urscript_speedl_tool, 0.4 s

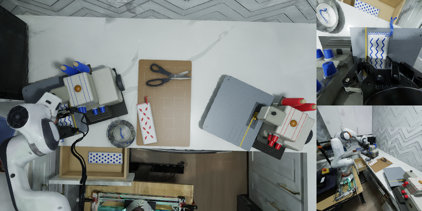R -421 1048 -10, 0 100 0, -96 0 -28, 65. Camera 1147, 0 100 3, 100 0 0

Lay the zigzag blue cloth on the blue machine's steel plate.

speedl(in_tool([0.000, 0.000, 0.000, 0.00, 0.00, 0.00]), a=5)
rq_move(29)
